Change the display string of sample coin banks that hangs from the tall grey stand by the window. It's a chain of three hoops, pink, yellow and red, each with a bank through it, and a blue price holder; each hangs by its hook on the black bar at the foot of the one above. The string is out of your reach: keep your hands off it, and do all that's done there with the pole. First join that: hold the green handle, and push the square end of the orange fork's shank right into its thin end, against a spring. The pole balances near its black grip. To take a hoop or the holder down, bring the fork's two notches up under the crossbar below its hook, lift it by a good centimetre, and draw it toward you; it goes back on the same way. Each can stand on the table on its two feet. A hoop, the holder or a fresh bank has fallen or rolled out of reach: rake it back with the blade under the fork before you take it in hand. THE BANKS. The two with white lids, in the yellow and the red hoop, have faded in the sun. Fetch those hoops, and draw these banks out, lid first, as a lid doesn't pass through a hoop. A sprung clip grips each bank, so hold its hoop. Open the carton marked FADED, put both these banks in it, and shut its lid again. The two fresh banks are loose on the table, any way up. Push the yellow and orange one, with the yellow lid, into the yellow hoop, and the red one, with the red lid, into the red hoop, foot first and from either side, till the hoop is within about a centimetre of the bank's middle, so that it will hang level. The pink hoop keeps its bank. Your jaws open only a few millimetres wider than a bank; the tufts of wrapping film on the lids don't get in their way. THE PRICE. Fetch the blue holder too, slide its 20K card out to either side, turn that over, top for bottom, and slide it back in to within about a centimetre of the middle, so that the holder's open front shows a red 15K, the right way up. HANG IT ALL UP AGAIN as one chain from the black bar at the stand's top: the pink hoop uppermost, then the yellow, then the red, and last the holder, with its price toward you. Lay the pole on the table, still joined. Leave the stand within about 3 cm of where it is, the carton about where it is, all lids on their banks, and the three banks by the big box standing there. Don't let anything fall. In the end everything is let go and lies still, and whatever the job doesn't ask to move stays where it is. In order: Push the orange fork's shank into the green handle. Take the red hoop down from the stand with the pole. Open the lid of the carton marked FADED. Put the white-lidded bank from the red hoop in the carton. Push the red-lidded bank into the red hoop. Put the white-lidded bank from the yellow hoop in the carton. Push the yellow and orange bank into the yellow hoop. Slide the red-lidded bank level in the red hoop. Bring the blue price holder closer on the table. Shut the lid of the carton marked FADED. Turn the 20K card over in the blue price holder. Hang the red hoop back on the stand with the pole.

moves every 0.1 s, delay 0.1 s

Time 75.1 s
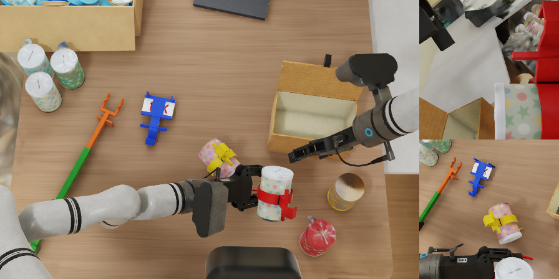C571 R541757329450586494583550524062e613700294 L528791329581552526485562423041e417720294

R490499481483497501500 L496477516515509509490
R491499484486497501500 L496478514515508508490
R493499490492498501500 L497487508510505505490
R497499496 L498489508508504505490
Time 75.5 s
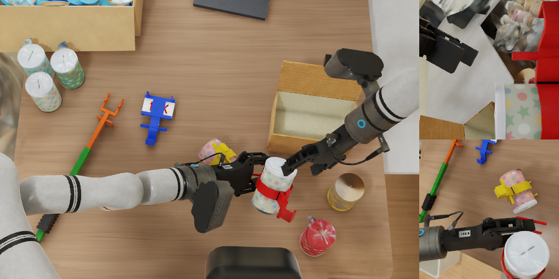C571 R538756323448582476582556515062e607701299 L527783334579555527470573439041e420705302

L497489506508504506490
L499485508509505505490
L498490507507503503490
L498493505505502503490
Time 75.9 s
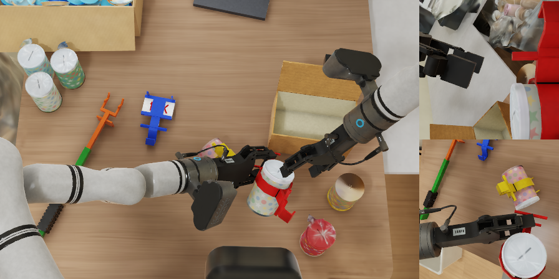C571 R538756323448582476582556516062e606701300 L527779336577557529463577447041e422699304

L498494503505503503490
L499492505506503503490
L499493504505503503490
L499492504505503503490
